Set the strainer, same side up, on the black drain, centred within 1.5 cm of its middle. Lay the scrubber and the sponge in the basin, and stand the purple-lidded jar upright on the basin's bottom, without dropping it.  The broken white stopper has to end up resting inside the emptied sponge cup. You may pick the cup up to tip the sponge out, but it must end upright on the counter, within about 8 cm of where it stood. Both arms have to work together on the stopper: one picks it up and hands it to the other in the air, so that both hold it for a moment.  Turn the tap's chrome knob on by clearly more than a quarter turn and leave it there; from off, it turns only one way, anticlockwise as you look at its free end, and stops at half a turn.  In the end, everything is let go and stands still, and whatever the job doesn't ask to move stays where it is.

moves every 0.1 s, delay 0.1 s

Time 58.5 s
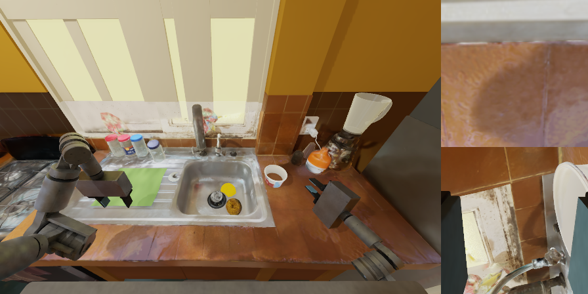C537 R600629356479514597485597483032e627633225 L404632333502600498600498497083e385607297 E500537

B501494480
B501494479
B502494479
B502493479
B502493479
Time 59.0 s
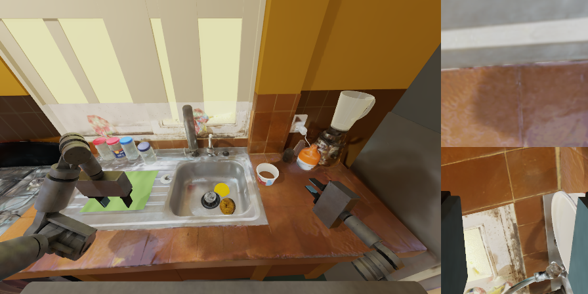C537 R597629354479514597484597483032e624633223 L401633332502600498600498497083e383607296 E500537

B501493480
B501494480
B501494480
B501494480
B501494480
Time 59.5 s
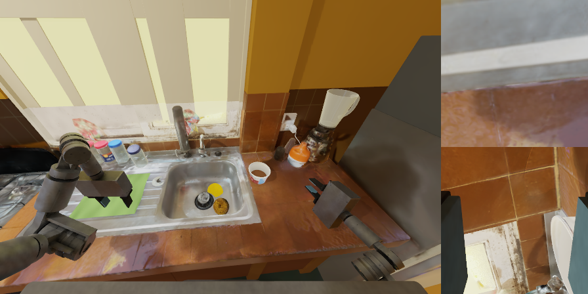C537 R599628358479514597484597483032e625633226 L403632336502600498600498497083e384607300 E500537

B501494480
B501494479
B501493479
B501493479
B501493480
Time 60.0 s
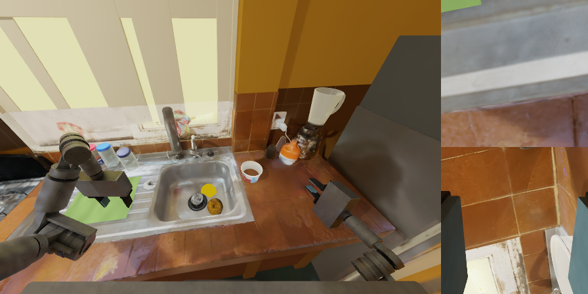C538 R599632356481514597484597483032e624636225 L403635337502600498600498496083e383610301 E500537

B501494480
B500494480
B500494480
B500494479
B500493479
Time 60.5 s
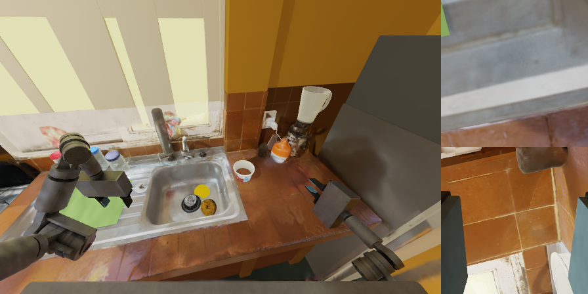C538 R597627357478514597485597483032e625631226 L401630333502600498600498498083e383605297 E500537

B500493479
B499495485
B499497491
hold
hold
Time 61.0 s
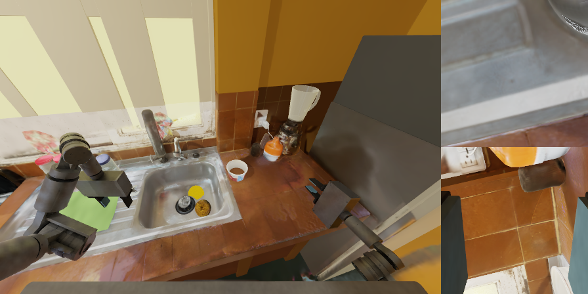C538 R596631354478514597485597483032e623635223 L400634330502600498600498498083e381609294 E500537

hold
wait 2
R493500499500499499500 L498503507503499501500
R485499499501497498500 L495505514506497502500
R470497498502493495500 L489509527511494503500
R456496496502490492500 L485513539517492504500e481503490
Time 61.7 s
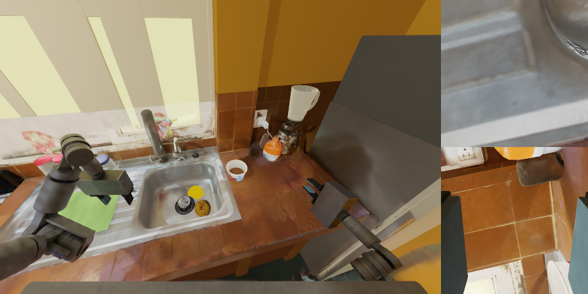C538 R591630354475514596488598483032e623635224 L398635336500600506600500502083e379609293 E500537

R450494496502489491500 L483515544519491506500e483506487
R447494496502488491500 L481516546519491507500
R446493496502488491500 L484515541517492505500
R446493496502488491500 L486514536515492504500
R449493496503488491500 L491510522509495503500
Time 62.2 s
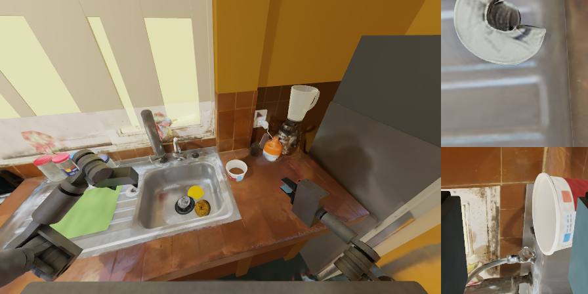C538 R562627351457516589509599486032e622635234 L389642360487591540598505520083e374613287 E500537

R452494496503489492500 L496505509504498502500
R467496498502493495500 L499502504
R480496499501496497500
R491499499
R498499500
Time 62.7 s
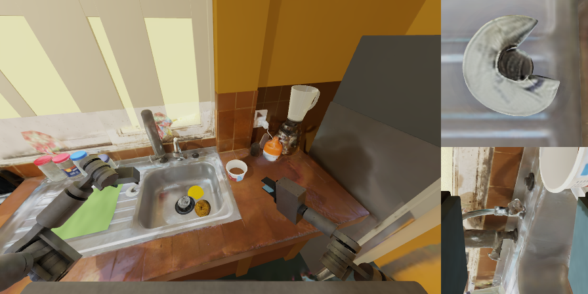C538 R544625350447519583521597492032e621635244 L387644365483587545597507524083e373615285 E500537

hold
hold
L499502501500504500500
L499505503499507500500
L498510505499514500500
L497514508499521499500
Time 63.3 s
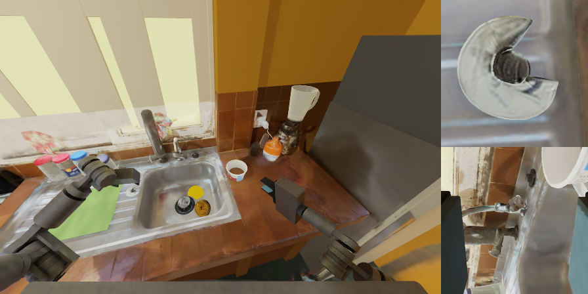C538 R543625350446519582521597492032e621635245 L388646366488588547599507514083e371614284 E500537

L495516508498522500500
L495516508498523500500
L495517508498521500500
L495517507499519500500
L497517504499511500500
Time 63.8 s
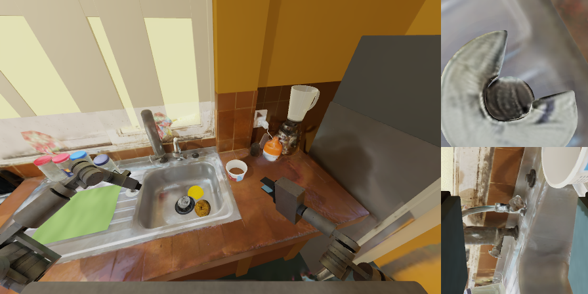C538 R543625350446519582522597492032e621635245 L387656370509589544595505470083e361610281 E500537

L498517502499504500500
L500512501
L499507499
L500503500
hold
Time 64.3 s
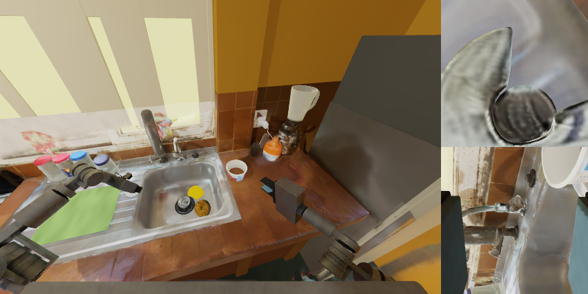C538 R543625350446519582522597492032e621635245 L386661371512589543593505464083e360610280 E500537

hold
hold
L500502500
L500503500
L500502500
L500502500
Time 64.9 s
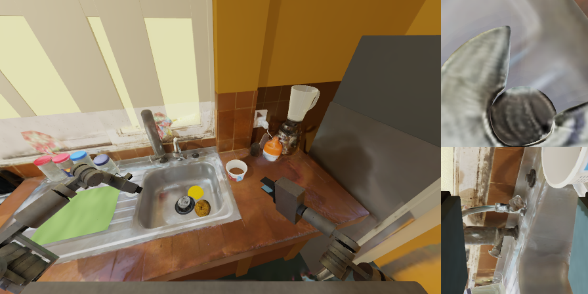C538 R543625350446519582522597492032e621635245 L386662372512589543593505464083e361610280 E500537

L500502500
L500502500
L500503500
L500502500
L500502500
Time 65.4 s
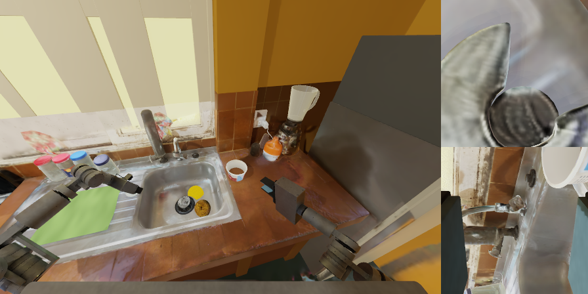C538 R543625350446519582522597492032e621635245 L386663372512589543593505464083e361610280 E500537

L500502500
L500503500
L500503500
L500502500
L500502500
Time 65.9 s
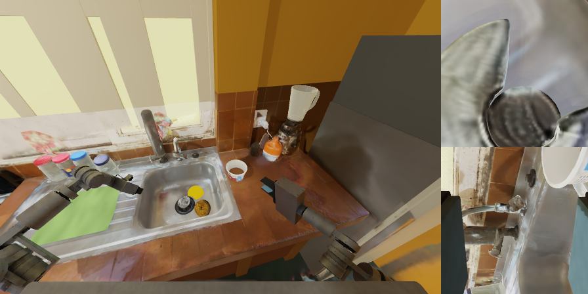C538 R543625350446519582522597492032e621635245 L386664372512589543593505464083e361611280 E500537

L500502500
L500500500
hold
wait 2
L500500500500500500470
L500500500500500500470
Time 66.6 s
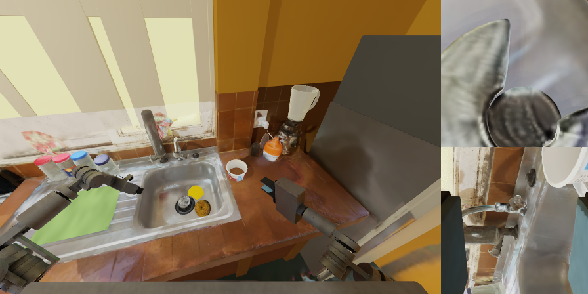C538 R543625350446519582522597492032e621635245 L386664372513589544593505464076e361611280 E500537

L500501500500500500485
L500500500500500500486
L500500500500500500486
hold
R492500499500498498500 L500496499
R484499499501496497500 L500492499
R468496498502492495500 L504484498500498499490
R454495496502490492500 L507478496500496498490
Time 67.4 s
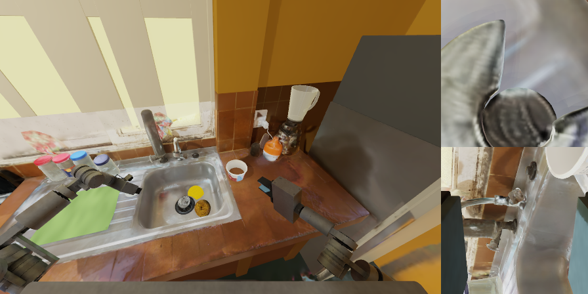C538 R538624349443520580525597494032e620634249 L386662371512590543593504464068e361611280 E500537

R448493496503488491500 L520478494499489495490
R445493496503487491500 L532480492498482491490
R445493496503488490500 L539482492498481489490
R444492496503488491500 L540483492498479489490
R444491496503487491500 L541482492497478489490
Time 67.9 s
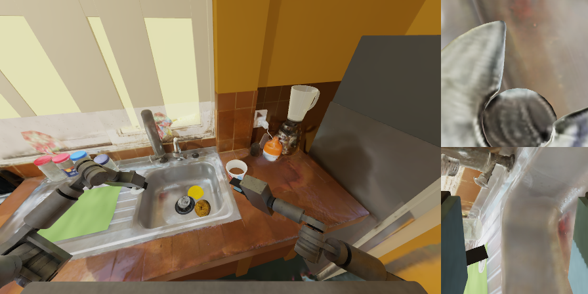C538 R506622346430529565544590507032e608627273 L402651366512589543599488498068e371614284 E500537

R444492496503487490500 L542482491497479489490
R446492496503488491500 L543482491498479489490
R447492496502488491500 L542482491498479489490
R459493497502491493500 L542482491498479488490
R472494498502494496500 L542482492498479488490
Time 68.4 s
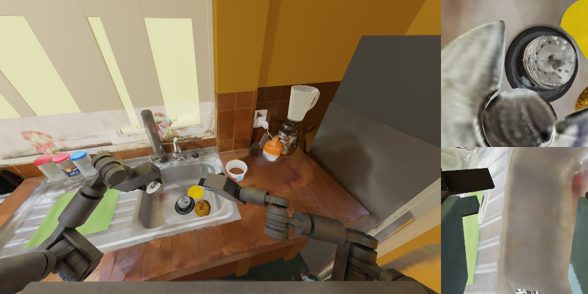C538 R480619344423539551555581521032e593616290 L422642361512589543588471537068e391618289 E500537

R486498499501497498500 L542483491497479489490
R496498500 L542482491497478489490
L542482491498479489490
L542482491498479489490
L540483491497480489490e531489504
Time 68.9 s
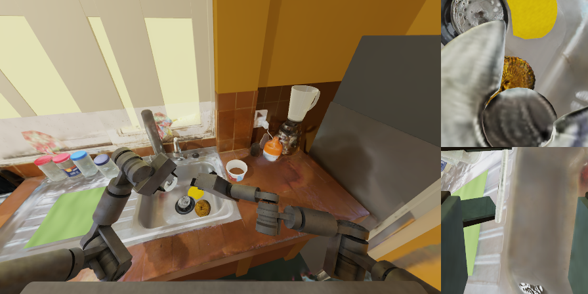C538 R475619343422541548556579524032e589612294 L446631356511589544552457574068e417617291 E500537

L538484491497481489490e523487505
L525488495499487493490
L516493497500493496490
L508497498499496498490
L503499499e494497505
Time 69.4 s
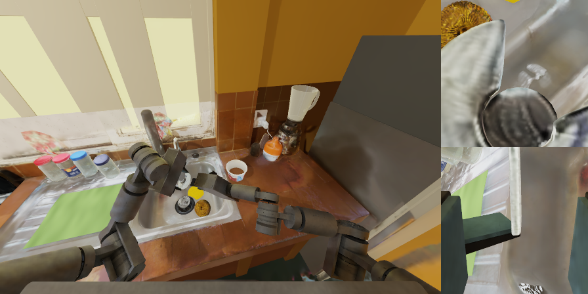C538 R475619343422541548556579524032e589612294 L459626353513589544529455584068e427613292 E500537

Le491499505
hold
hold
hold
hold
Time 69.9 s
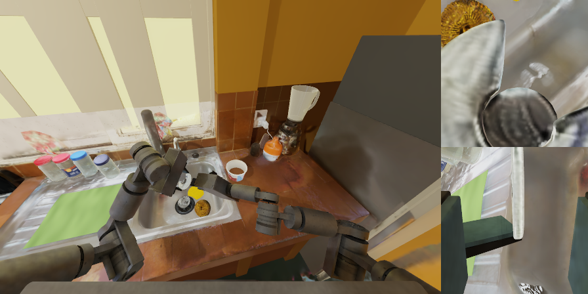C538 R475619343422541548556579524032e588612294 L458626353512589543529455585068e426612293 E500537

hold
R497502502
R494504504
R488508508500499500494
R482511512500499500494
R481511513500500500494
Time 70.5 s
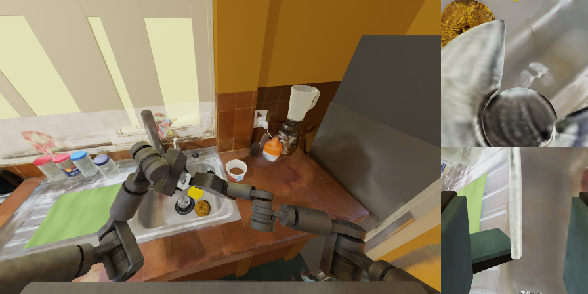C538 R470622347422541548556579524027e585611294 L458626353512589543529455585068e426612293 E500537

R481511512500500500495
R484509510
R486507508
R490505505
R494503503e497493505
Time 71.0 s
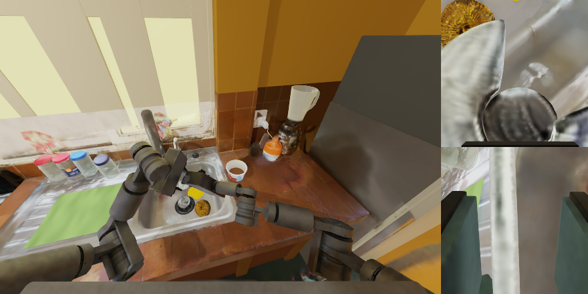C538 R462626352422541548556579524023e577609294 L458626353512589543529455585068e426612293 E500537

R498501502500500500477e500494505
R500500501500500499477
R500500500500500500493
hold
hold
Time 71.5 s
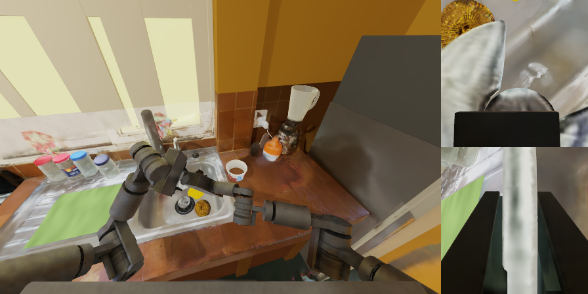C538 R460626352422541547557578526004e576607295 L458626353512589543529455585068e426612293 E500537

hold
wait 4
L500500500500500500516
L500500500500500500516
L500500500500500500506
hold
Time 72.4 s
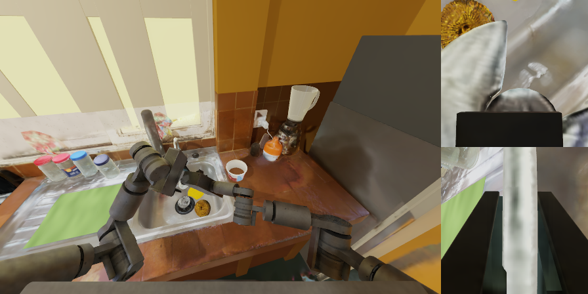C538 R461626352422541548556579524005e576607295 L458626353512589543529455585082e426612293 E500537

hold
hold
R503499498 L496497499
R506498496 L493493499
R512494493 L482488500501502503500e478493513
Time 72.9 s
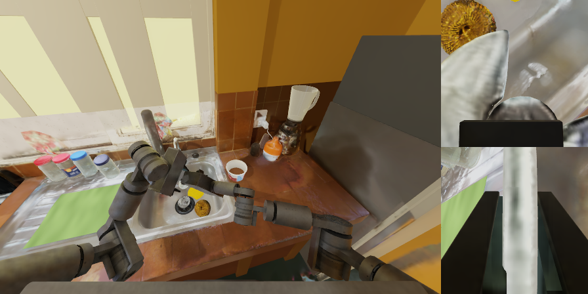C538 R462625351422540547556579525005e579607296 L457625353512589543529455585082e422611295 E500537

R518491491 L472483500502503505500e469490517
R526495499501500496496 L453487509506509512500
R533498507503500492496 L440494515509515519500
R541501520505501487496 L434496516509515521500
R547505529507501483496 L434496517509515521500
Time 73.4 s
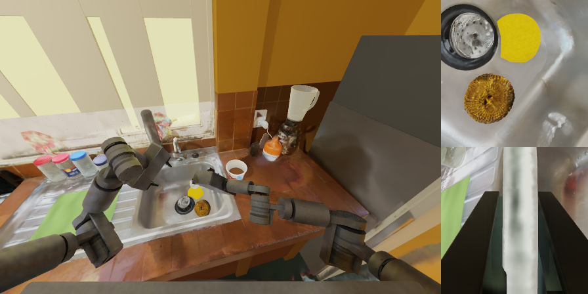C538 R477624353427548549565571527005e589605299 L431619358499585552557458570082e401608298 E500537

R550505532508500482496 L434497517509513520500
R550506532507500482496e518488507 L433497517508512518500
R549505533507500482496e513495502 L433498516507511517500
R547506530506501483496 L433498516506510516500
R549505531507501483496 L434498516505510514500
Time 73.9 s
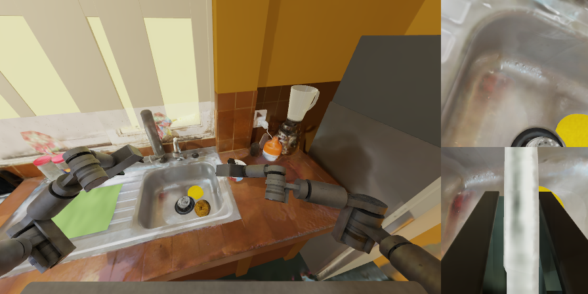C538 R501627368445561556583543535005e599596304 L399617367488574566583471548082e371605292 E500537

R549504532507500482496 L433497516505509513500e454493467
R543505528506500484496e504504498 L433498516505508514500e460493465
R537504524505500487496e500513495 L434499516506508513500
R520505512502501493496 L436498515505509513500
R508501505501501497496 L439499514504508513500
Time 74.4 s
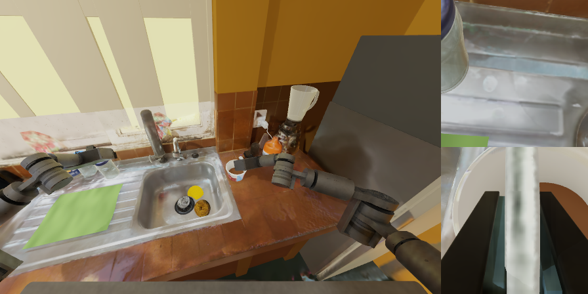C538 R525630384465568564592511538005e603594305 L361614377484561578596492526082e346599274 E500537

R503500502 L456499509503505509500
Re493514494 L472500505502503505500
Re493514494 L488500503
R497502498 L497501499
hold
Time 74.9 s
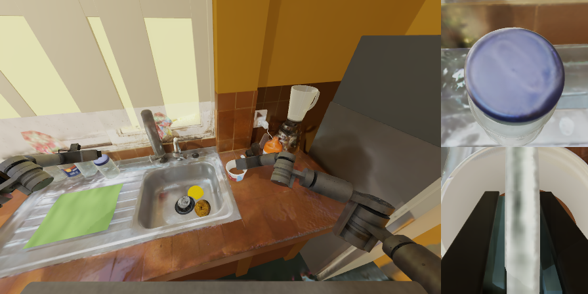C538 R526630385466568565592510538005e602597304 L347614380483557581598500520082e339594266 E500537

hold
hold
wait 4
R498505504499502503496 L500507502500496500500
R495509508497505505496 L501514505501493500500
R490517515495510509496 L503527509502489500500
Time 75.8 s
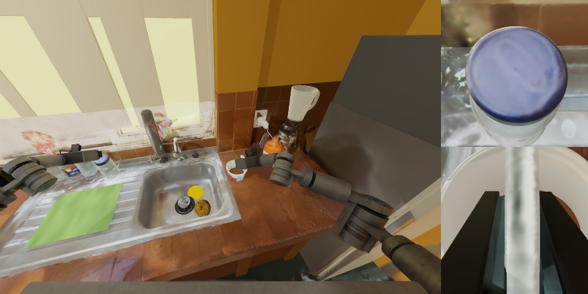C538 R525632387466568565593514534005e599598303 L348616381479556580597500525082e343599268 E500537

R485522521493514514496e466514494 L503539512502484501500
R488524515494510510496e470513493 L504538514501486500500
R490523508496506506496 L502531515501489500500
R495521505498503503496 L497521515501494500500
R497519502 L496515515
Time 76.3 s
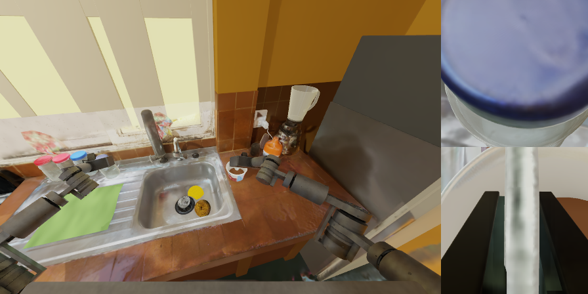C538 R520643394465568565593532516005e589602301 L348634389461554574588500547082e357611276 E500537

R500517501 L492511515
R500514500 L493510515
R500508500 L495507510
R500503500 L497504506
R500501500500500500522 L498502503500500500473
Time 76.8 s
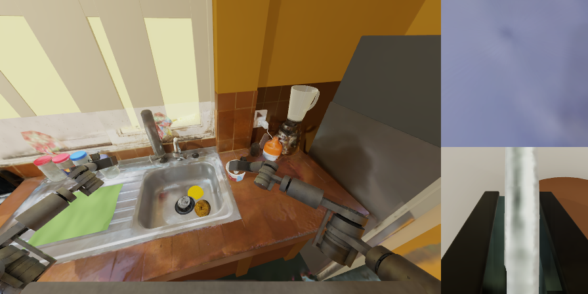C538 R520649395465568565593532516005e587604300 L344639395460554574588500547082e360610279 E500537

R500500500500500500522 L499501501500500500473
R500500500500500500511 L500500500500500500485
L500500500500500500485
L500500500500500500485
hold
